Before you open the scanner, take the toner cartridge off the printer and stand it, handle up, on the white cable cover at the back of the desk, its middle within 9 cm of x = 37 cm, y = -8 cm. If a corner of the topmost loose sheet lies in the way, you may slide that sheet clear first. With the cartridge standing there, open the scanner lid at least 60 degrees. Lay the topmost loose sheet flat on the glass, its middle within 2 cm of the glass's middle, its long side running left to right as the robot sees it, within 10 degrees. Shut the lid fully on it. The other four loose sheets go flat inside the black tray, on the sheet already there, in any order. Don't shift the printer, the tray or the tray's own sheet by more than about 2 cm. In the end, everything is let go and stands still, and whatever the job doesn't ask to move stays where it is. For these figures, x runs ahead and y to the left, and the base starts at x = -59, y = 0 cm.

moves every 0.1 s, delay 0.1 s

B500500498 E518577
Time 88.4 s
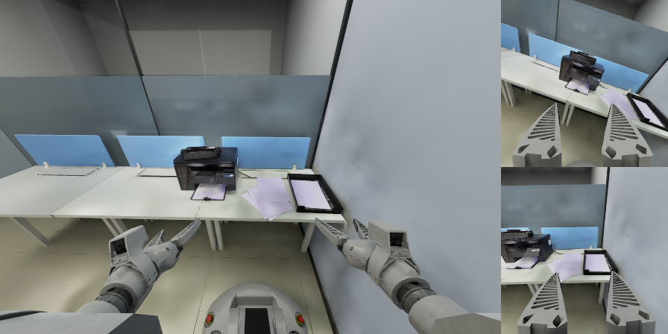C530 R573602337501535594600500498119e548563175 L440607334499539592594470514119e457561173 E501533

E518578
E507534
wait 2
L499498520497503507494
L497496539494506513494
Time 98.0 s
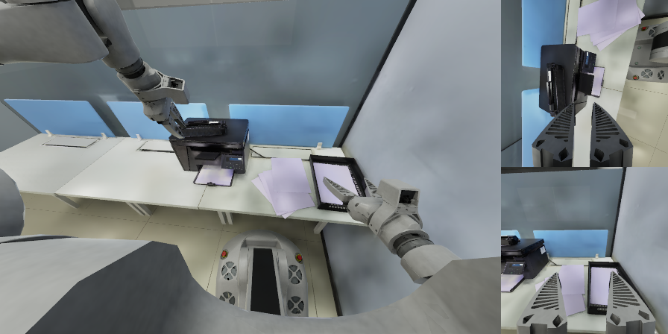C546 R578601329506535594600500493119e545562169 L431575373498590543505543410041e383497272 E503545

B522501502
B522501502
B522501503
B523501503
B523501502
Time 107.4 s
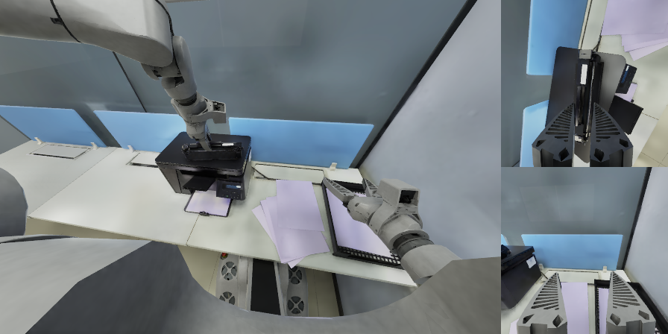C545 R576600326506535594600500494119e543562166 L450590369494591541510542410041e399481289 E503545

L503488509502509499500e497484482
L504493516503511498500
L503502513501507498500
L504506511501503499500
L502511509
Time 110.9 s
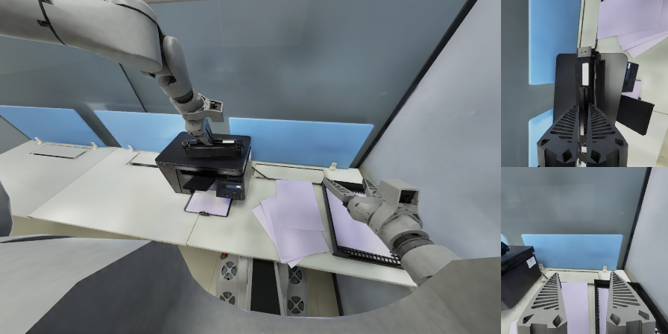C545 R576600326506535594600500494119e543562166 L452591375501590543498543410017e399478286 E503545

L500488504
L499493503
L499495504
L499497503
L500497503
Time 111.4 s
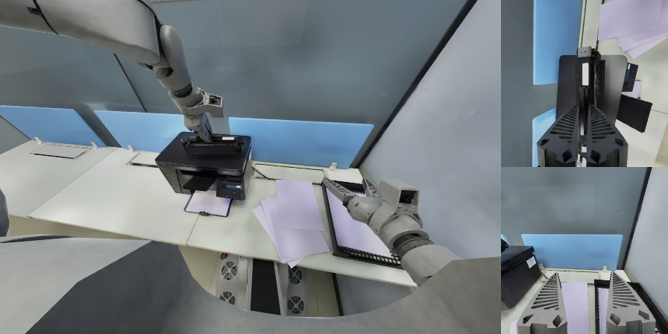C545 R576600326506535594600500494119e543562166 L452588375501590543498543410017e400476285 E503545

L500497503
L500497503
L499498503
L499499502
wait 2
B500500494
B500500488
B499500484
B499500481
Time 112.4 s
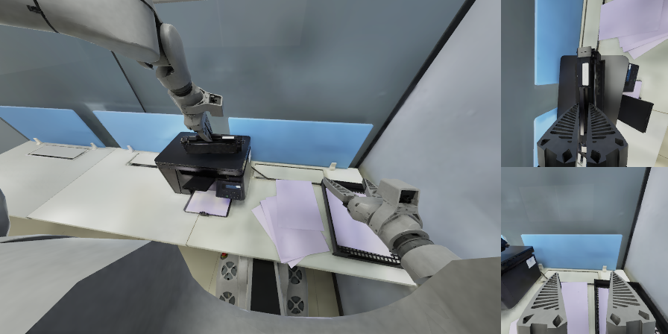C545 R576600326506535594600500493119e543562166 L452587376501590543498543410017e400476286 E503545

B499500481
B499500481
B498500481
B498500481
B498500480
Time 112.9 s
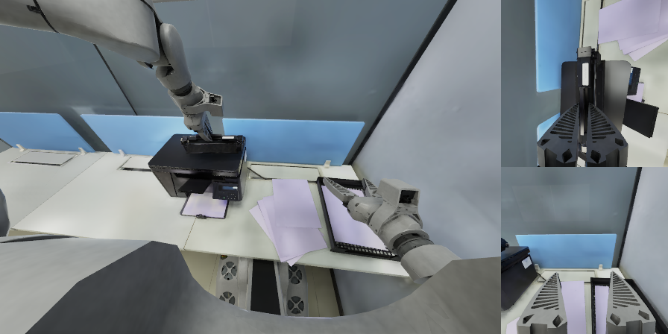C545 R579598332507535594600500493119e546559171 L456584382501590544498544410017e403474292 E503545

B498500480
B497500480
B497500481
B497500481
B497500481
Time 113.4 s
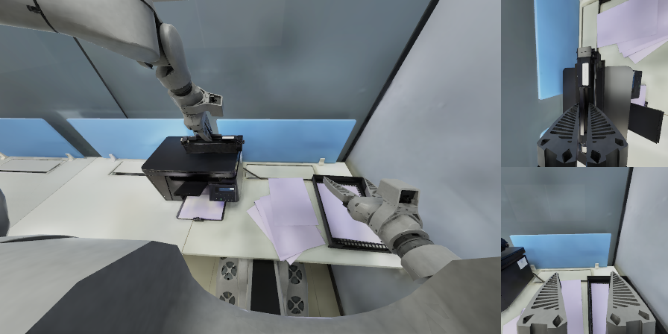C545 R579600333505535594600500495119e549561171 L454586380500590544500544410017e404476289 E503545

B497500481
B497500481
B497500480
B498500480
B498500480
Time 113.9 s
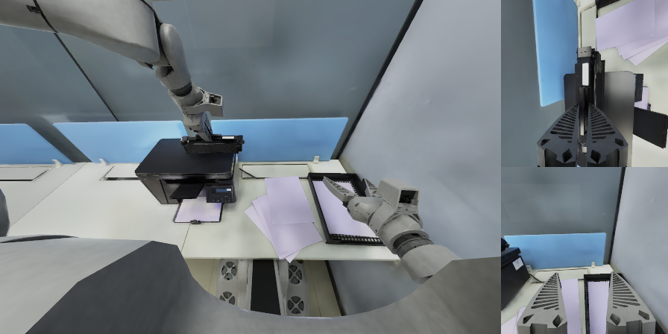C545 R578598336507535593600500493119e545559176 L455584387501590544498544410017e402474297 E503545

B497500481
B497500481
B497500481
B497500481
B497500480
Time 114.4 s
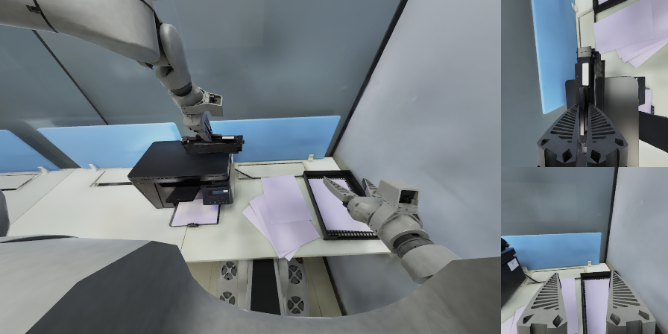C545 R578598337506535594600500493119e545559176 L454584387501590544498544410017e402474296 E503545

B497500480
B497500480
B497500481
B497500481
B498500487
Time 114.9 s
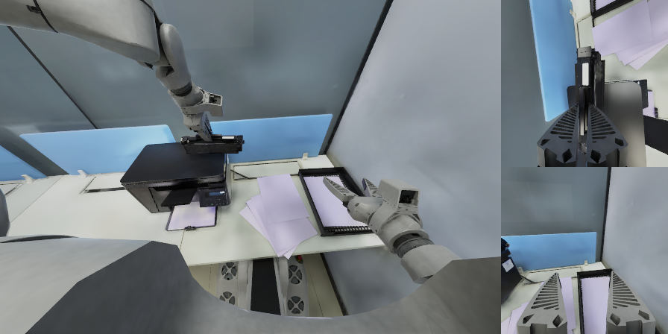C545 R580599332507535593600500493119e547561171 L457586382501590544498544410017e404475292 E503545

B498500492
hold
hold
hold
hold
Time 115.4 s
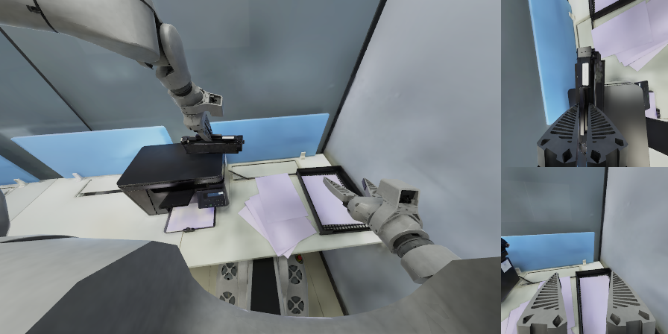C545 R580599332506535594600500493119e547561172 L456586382501590544498544410017e405475293 E503545

L521500510499499500490
L542499518499498500490
L551504520499498501490
L549509517498497501490
L550507519499497501490
L550507519499497501490
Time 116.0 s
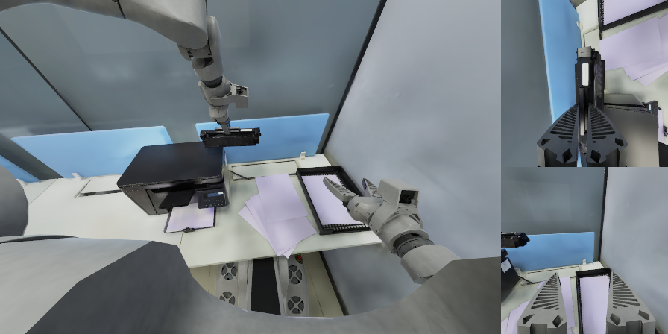C545 R579599332506535594600500493119e547561172 L477583392500590544502544410017e422474306 E503545

L548512518
L545516517498498501490e555508519
L540524516e552512516
L539529518
L533540515
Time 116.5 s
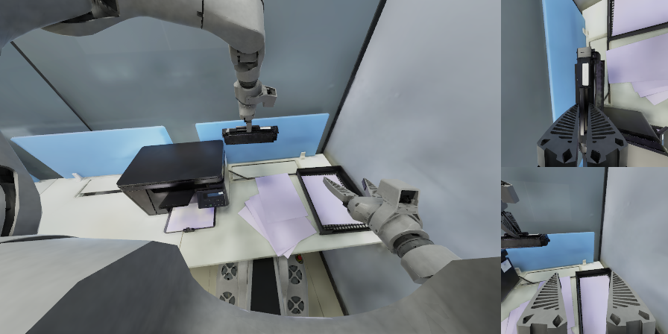C545 R579599332506535594600500493119e547561172 L500591404497590544506544410017e449481317 E503545

L528547514
L525552514
L524555514
L522554512
L521553510
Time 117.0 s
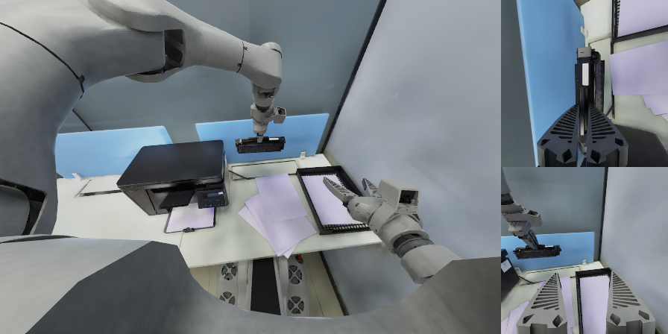C545 R579599332506535594600500493119e547561172 L511614412497590544505544410017e465497323 E503545

L517550507
L514548505
L510545502
L508542500
L505540499
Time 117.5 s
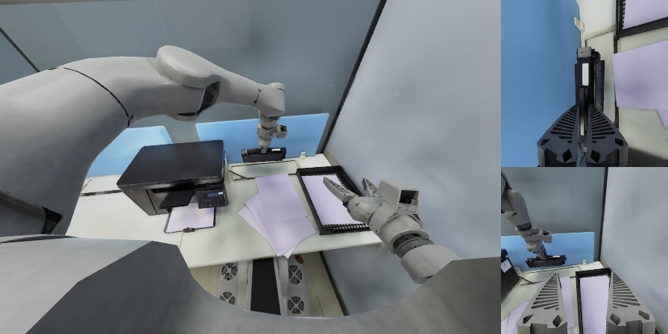C545 R579599332506535594600500493119e547561172 L516635417497590544505544410017e476514324 E503545

L504538499
L504534498
L504529498
L503523498
L503520498
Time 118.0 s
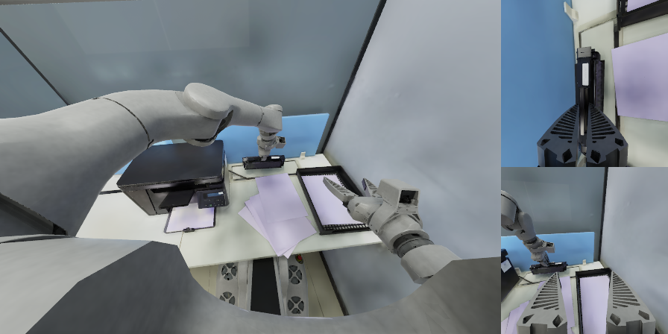C545 R579599332506535594600500493119e547561172 L516650418497590544505544410017e482526321 E503545

L503514498
L504510497
L503505498
L502503498e497503501
L502502498e496502502
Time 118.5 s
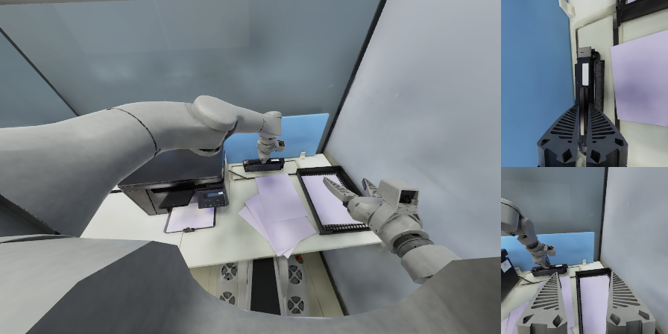C545 R579599332506535594600500493119e547561172 L516653418497590544505544410017e484530320 E503545

L499504496
L499503497
L500502498
L501502498
L501501498
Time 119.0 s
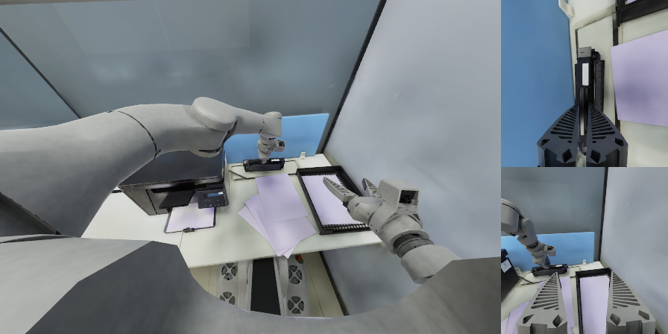C545 R579599332506535594600500493119e547561172 L516653418497590543505543410017e483531320 E503545

hold
hold
hold
hold
L499502501500499500490
L498504502
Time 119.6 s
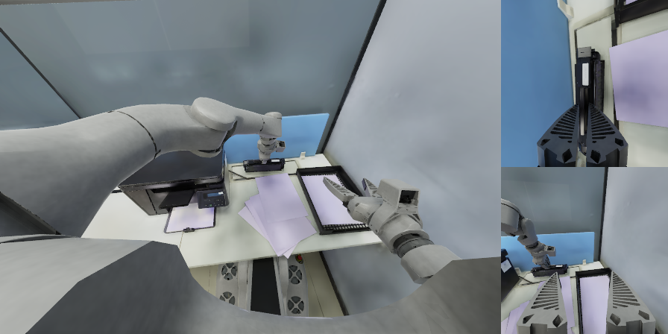C545 R579599332506535594600500493119e547561172 L516653418497590543505543410017e483531320 E503545

L500506501501499500490
L501504500
L501503500
L500503500
L501504501
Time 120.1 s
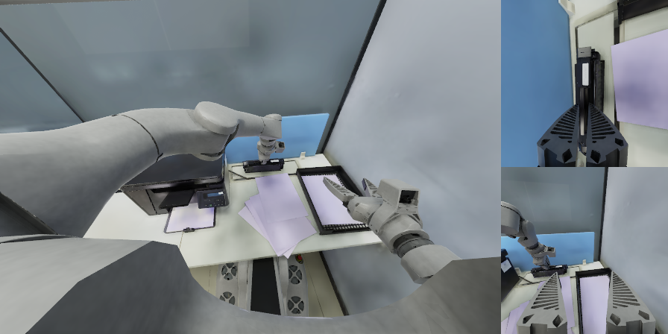C545 R579599332506535594600500493119e547561172 L515655418496590544507544410017e484533319 E503545

L503504500
L503504499e497503502
L502503500e495502502
L497506498
L496506498
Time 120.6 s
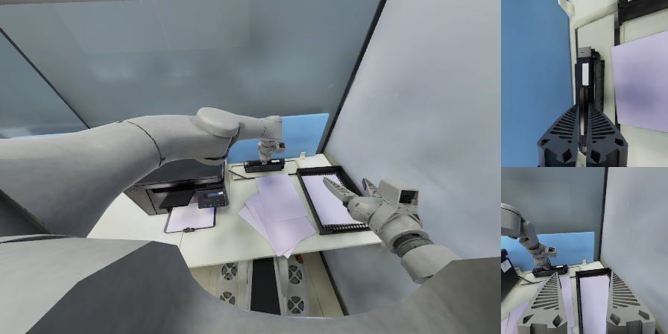C545 R579599332506535594600500493119e547561172 L517656418497590544507544410017e485534319 E503545

L500500500
hold
hold
hold
hold
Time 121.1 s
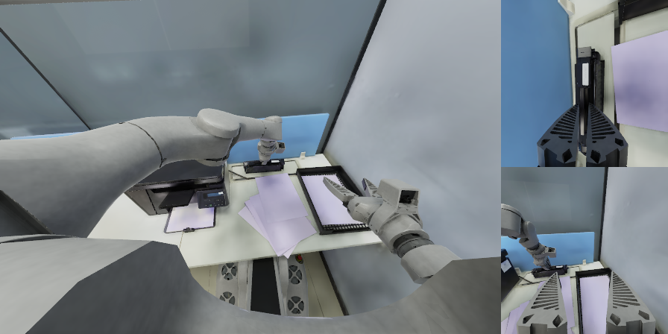C545 R579599332506535594600500493119e547561172 L516656418497590544507544410017e485535319 E503545

L500501500500500500514
hold
hold
L501501499500500499490
L501501499500500499488
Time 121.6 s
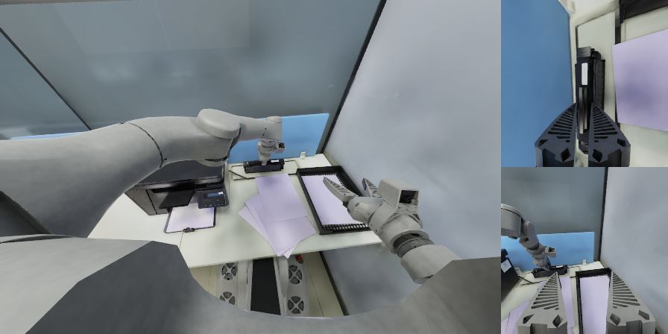C545 R579599332506535594600500493119e547561172 L516656418497590544507544411027e485535319 E503545

L498500500500500500494
hold
hold
hold
L500501499500500500518
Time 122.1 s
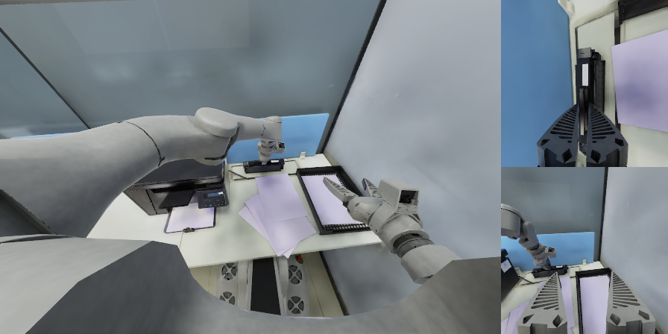C545 R580599332506535594600500493119e547561172 L516656418497590544506544411018e484534319 E503545

L500501500500500500518
L500500501500500500510
hold
L503501499
L502500500
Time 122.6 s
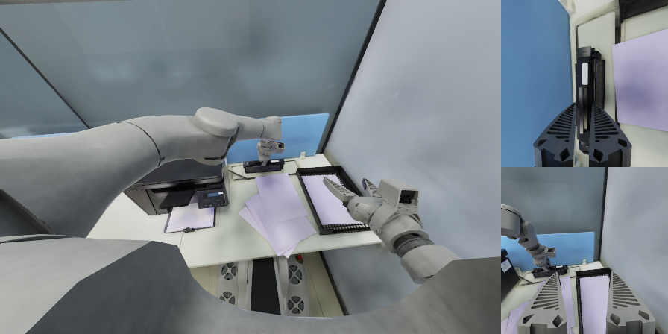C545 R580599332506535594600500493119e547561172 L516656418497590544507544411035e483534320 E503545

hold
L502490495
L501479490
L496469489
L493464490
Re509499497 L490457486499497500500
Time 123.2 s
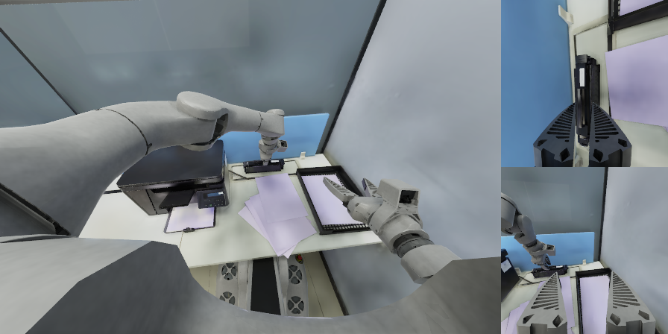C545 R580599332506535594600500493119e547561171 L518649413498590544506544410035e475526324 E503545

Re510499497 L487452483498496500500
L484448483498496500500
L483447482498496500500
R487502505501494501500 L483446482499495501500
R472505511502488502500 L484446481499495501500
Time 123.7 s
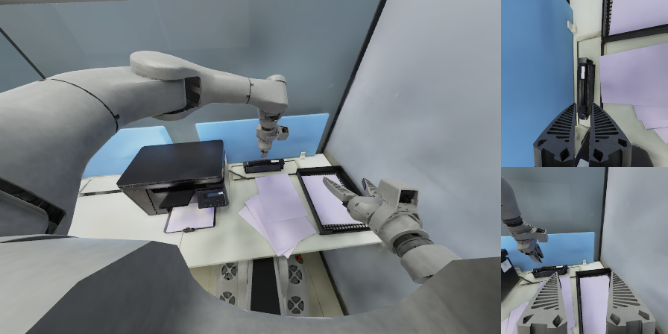C545 R578600332503535594600501496119e551563172 L513623401496592539512539409035e460507326 E503545

R461505516504483503490 L483448480498496500500
R458504518504482504490 L482449480498496500500e488448486
R458503519504481503490 L478448482499496500495
R457504519504481503495 L479447485500497499495
R457505518504482503491 L471456480499497499500
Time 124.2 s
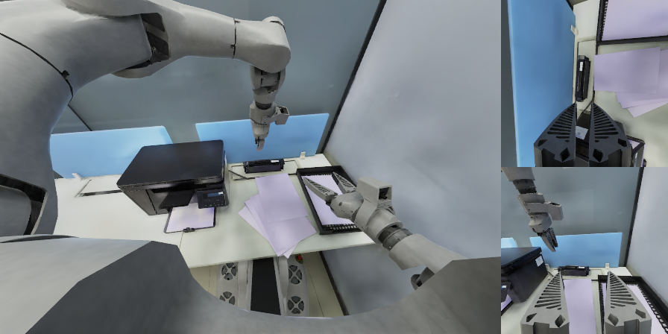C545 R557603340471529591596506528103e562574179 L505600388495594533517534407030e450488321 E503545

R457503518504482503494 L467460478499497499500
R453503517504481503491e532528533 L462465476498497498500
R452503516503482503494 L459468476498497498500
R450503515503482502500 L456472473497497498500e457474470
R449503514502482502500 L456473471497497497500
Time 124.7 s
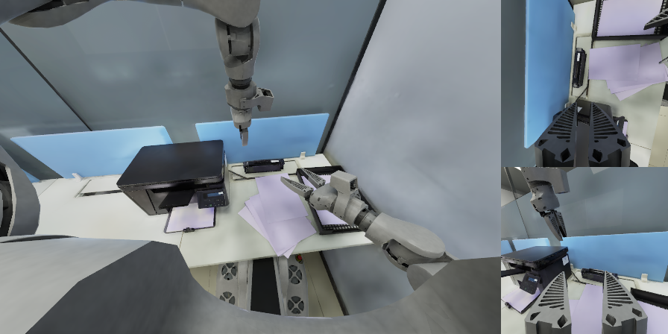C545 R536606346445523580583509554090e574586193 L489587375496596529521529407030e435474311 E503545

R449504513501483502500 L460471472498497496500
R448504512501484502500 L457473472498497497500
R447504511500484501500 L455473473498497498500e460486457
R447504511500484501500 L457473472498497497500
R448504512500485501500 L462471475498498496500
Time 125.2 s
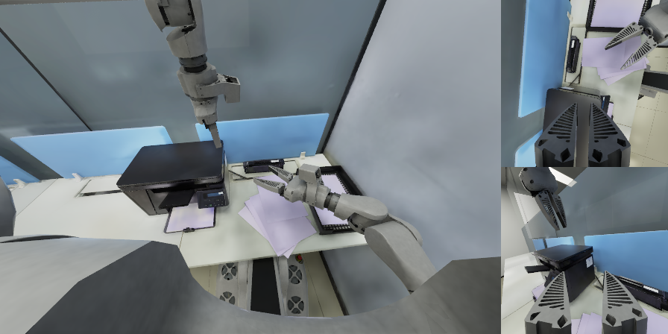C545 R504610350421519558560513579090e580597216 L465575358499598522527521406030e413467291 E503545

R450504512501486500500 L462473474498498496500
R457504512501487500500 L468476477499498497500e476494453
R464503512501489500500 L474477481500499497500e484493456
R472501511501492500500 L481477489501500498500
R477500509501493500500 L485481491501499498500
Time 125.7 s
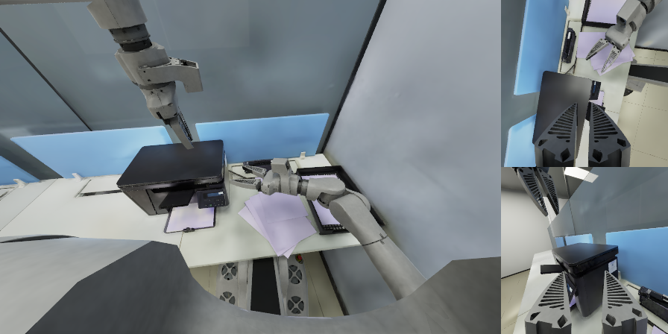C545 R482612353409517538541514590090e578602236 L449566346502599516530515406030e401465272 E503545

R485501507501496500500 L490488494
R492500507501498499500 L495491497e502492482
R497501503 L497495499e505491488
R500502502 L500493504
R501504501 L500497503
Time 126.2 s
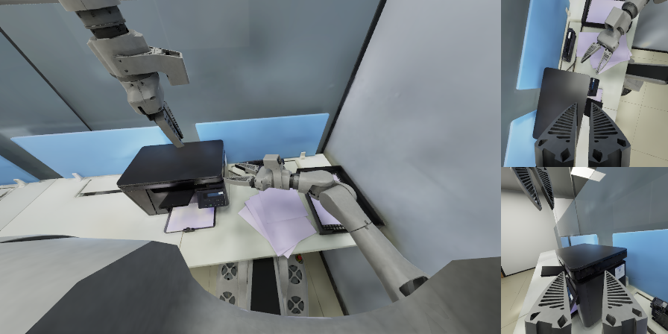C545 R477611355408517534537513592090e576602243 L445563344503599517531515406030e399464265 E503545

R501503501
R501503501
R501503501
R501502501
hold
hold
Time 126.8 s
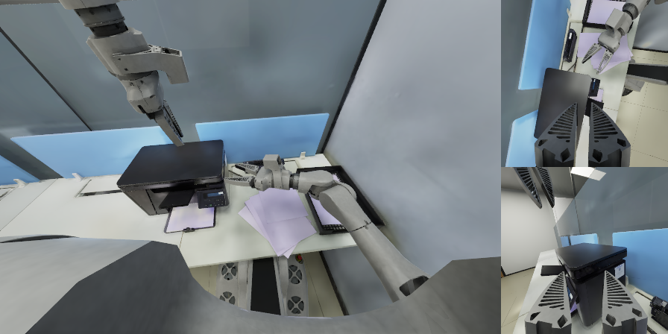C545 R477612355408517534537513592090e576602243 L445562344503598517531515406030e400464265 E503545

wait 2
R492502503
R484503506
R482502508
R482501509
R485500507
R488498506
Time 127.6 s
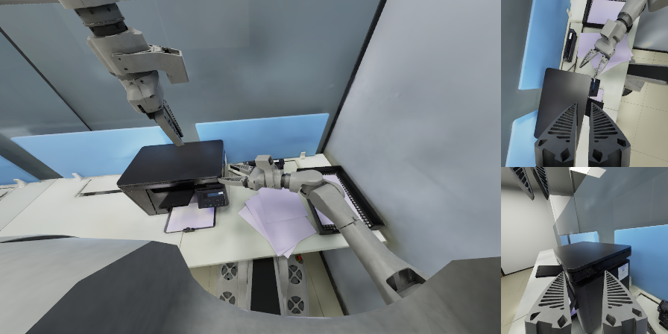C545 R469615358408518534537514592090e572602246 L445562344503598517531515406030e400463265 E503545

R492498505
R494497503
R497497503
R499497502
R500497502
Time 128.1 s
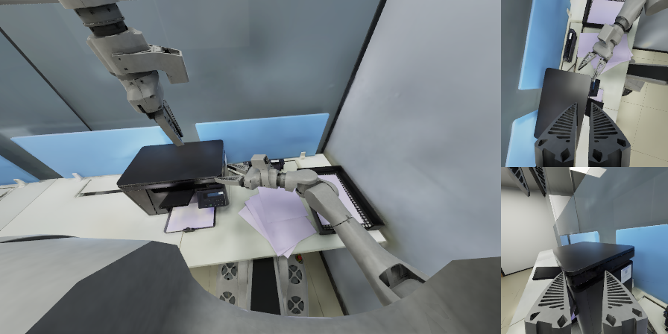C545 R467615359408518534537514592090e570602248 L445562344503598517531515406030e400463265 E503545

R500497502
R500497502
R500497502
R500497502
R500497502
R500497502500501501495
R500497502500501501495
R500497503500501501495
R500497503501501501495
R500497503501501501495
R501497504501501501495
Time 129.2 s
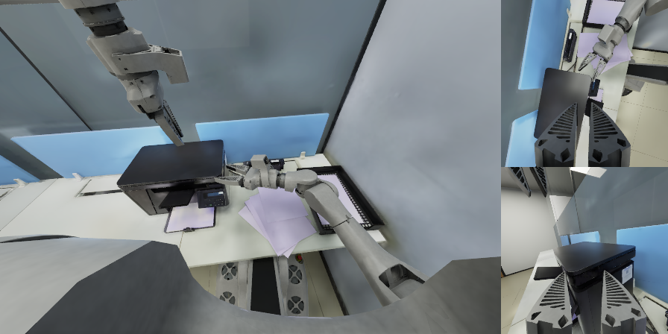C545 R467615358407518533536514592084e570602248 L445562344503598517531515406030e400463265 E503545

R502497505501501500495
R502497504501501500495
R502497505501501500495
R503497506501502500495
R503497506501502500495
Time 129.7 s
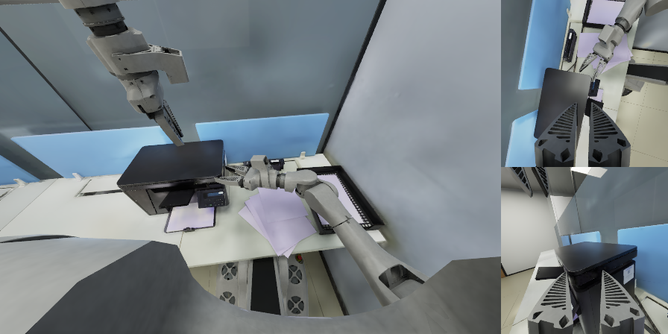C545 R466615357407518533535514592078e570602248 L445562344503598517531515406030e400463265 E503545

R503498506501502500495
R504498507501502500495
R504498507501502500495
R506498507501502500495
R505498507501502500495
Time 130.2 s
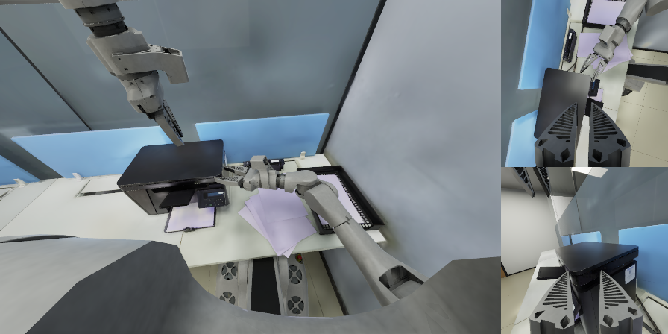C545 R466615356407518532535515593070e570603247 L445562344503598517531515406030e400463265 E503545

R505498507501502500495
R506498508501502500495
R506498508501502500495
R506498509501503500495
R506498509501503500495
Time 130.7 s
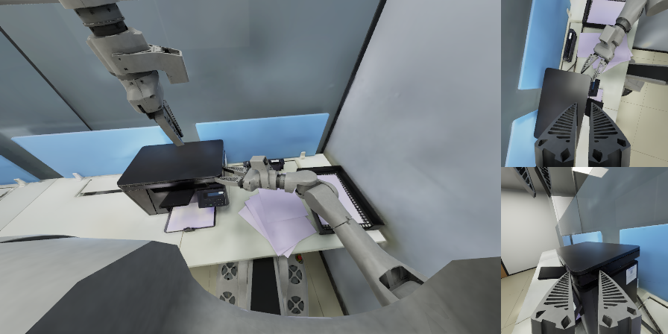C545 R466615356407518532534515593064e570603247 L445562344503598517531515406030e400463265 E503545

R506498510501503500495
R507498511501503500495
R507498511501503500495
R508498510501503500495e500500506
R507498509501503500495
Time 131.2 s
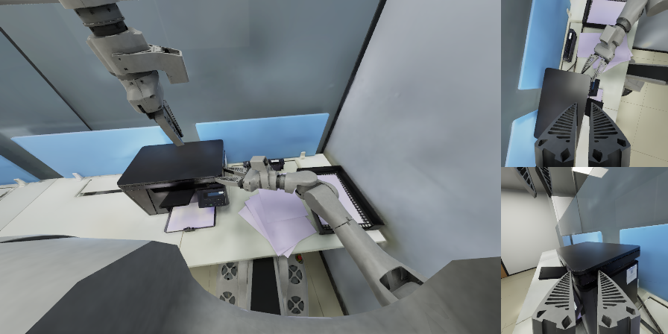C545 R466615355407518532534515593060e570603247 L445562344503598517531515406030e400463265 E503545

R506498508e500500506
R506498509e499500506
R506498509e499500506
R505498509e498500506
R505496509
R505494509
R505490509
R505485509
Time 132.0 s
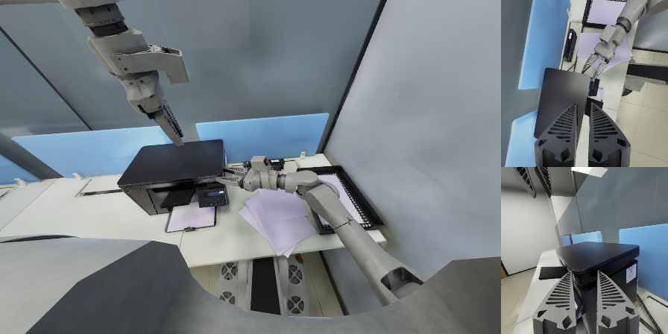C545 R466614355407518532535515593057e571602247 L445562344503598517531515406030e400463265 E503545

R505482510506501499500
R505480511510500497500
R504480511516499495500
R503480510519499494500
R502480508520498494500
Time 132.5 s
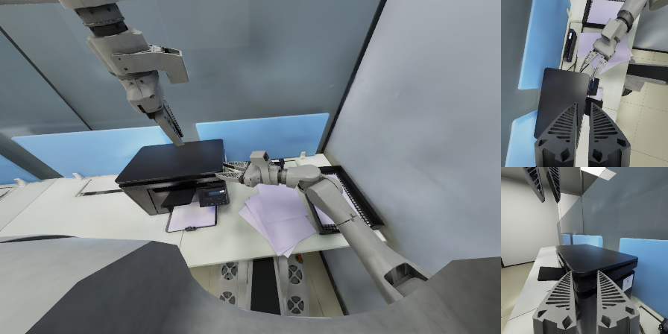C545 R467608357407519533533496594057e574602249 L445562344503598517531515406030e400463265 E503545

R502480507520498494500
R502481507520498494500
R502482507520498494500
R501483507520498494500
R501483507519498494500
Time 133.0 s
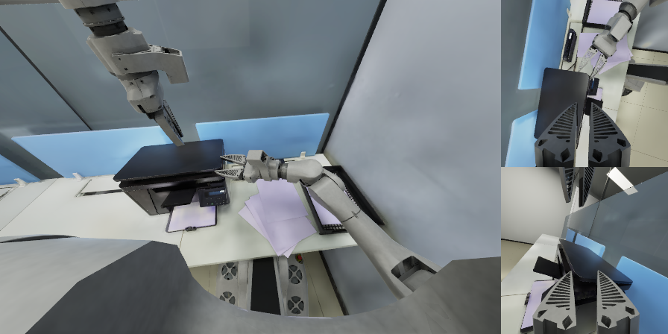C545 R466602357407519533525466590056e579601251 L445562344503598517531515406030e400463265 E503545

R501483507519498494500
R501483506520498494500
R502483506520498494500
R502484505519498494500
R501485504519497494500
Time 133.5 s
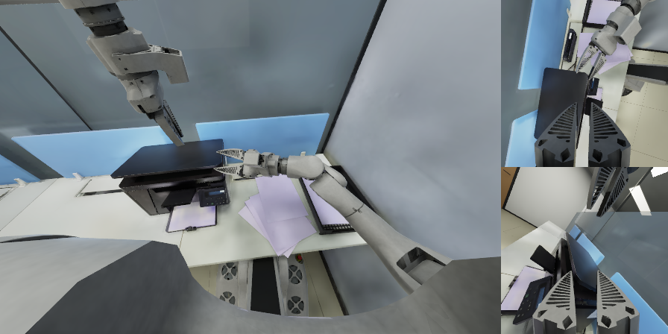C545 R466596358408519534513433573056e584599255 L445562344503598517531515406030e400463265 E503545

R499486503519497494500
R499486501519497494500
R499486499518497494500
R498486498518496494500
R497486497519496495500
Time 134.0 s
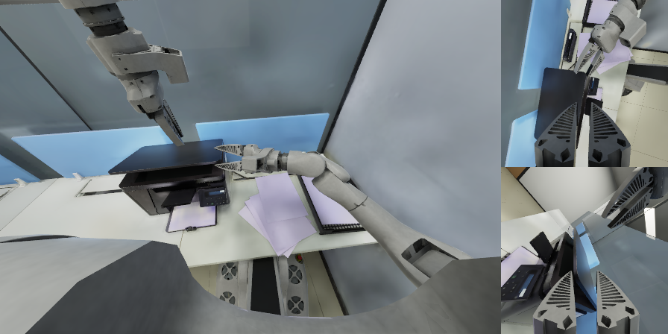C545 R466592358408519535502414551056e587597259 L445562344503598517531515406030e400463265 E503545

R497487496519496495500
R497488495518496494500
R497491496511497496500
R498493497504498499500
R498495498
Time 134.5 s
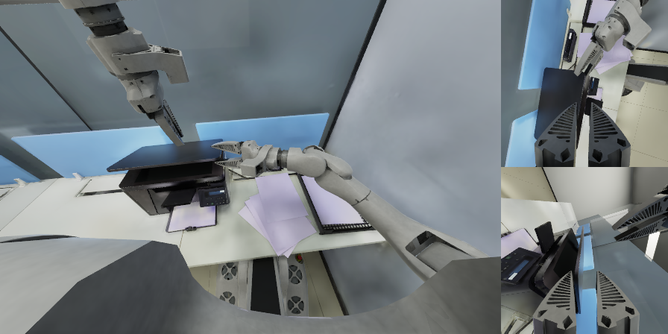C545 R465588358408519536491404528056e590596262 L445562344503598517531515406030e400463265 E503545

R498496497
R498497497
R499498497
R499498497
R499498499
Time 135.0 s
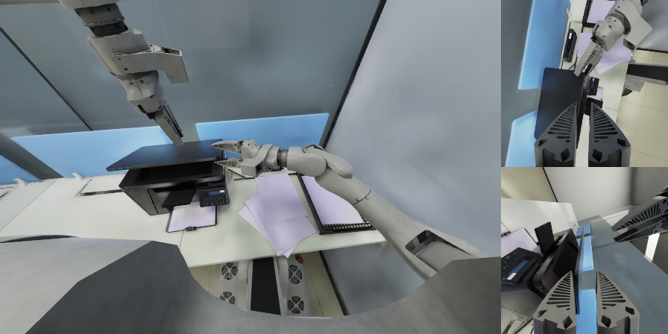C545 R465587357408518535491404527056e590595263 L445562344503598517531515406030e400463265 E503545

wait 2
R496492509493501501500
R492485520486502501500
R491479529484503501500
R492476532485503501500
R494473535486503499500
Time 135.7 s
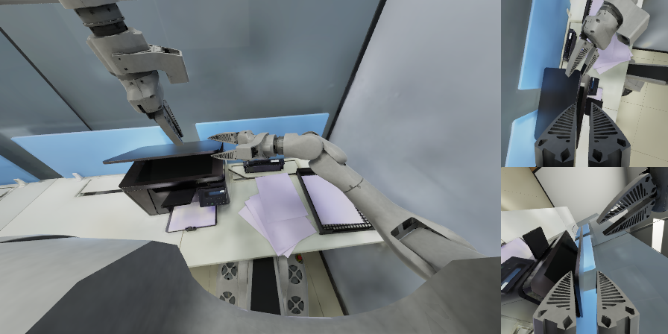C545 R462581363408524532493411544056e584594271 L445562344503598517531515406030e400463265 E503545

R495470537486503498500
R496467539488503498500
R496467541490502498500
R496470543491502498500
R496472544491503497500
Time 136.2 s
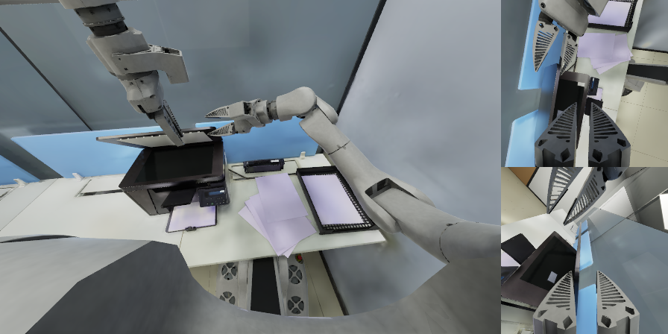C545 R459568380410533528491423563056e574583292 L445562344503598517531515406030e400463265 E503545

R496476544492503497506
R495478545492502497506
R495484543492502497505e486452534
R495485541493502498500e486452530
R499487542495502498500
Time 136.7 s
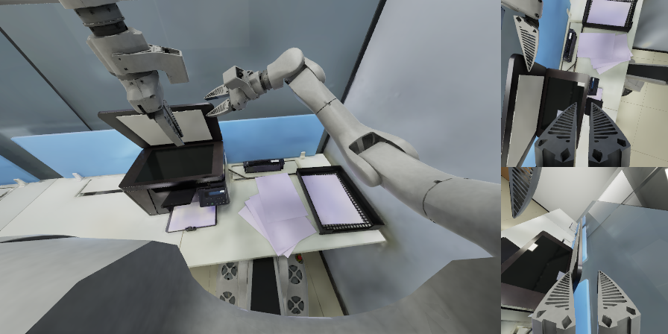C545 R456558402413542524490436576062e562561311 L445562344503598517531515406030e400463265 E503545

R497491538495501498500
R496494534495501498500
R495495533495501498500
R509489514497500498500
R522483497e521498504
